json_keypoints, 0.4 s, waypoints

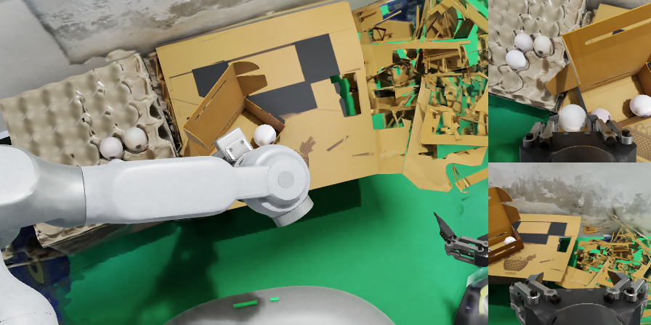R 298 -336 381, 78 21 -60, 25 -97 -1, 97. L 414 51 275, 26 28 -92, 51 -86 -11, 39. Camera 153 32 1382, 25 -3 -97, -12 -99 0
{"right": {"points": [204.8, -360.4, 452.6, 283.2, -279.3, 381.4, 312.6, -392.1, 380.6]}, "left": {"points": [382.5, 17.4, 386.1, 428.9, 25.4, 271.8, 399.1, 75.8, 278.4]}}

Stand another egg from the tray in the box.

{"left": {"points": [440.7, -20.3, 376.9, 479.0, 6.8, 263.5, 438.6, 39.4, 269.6]}}
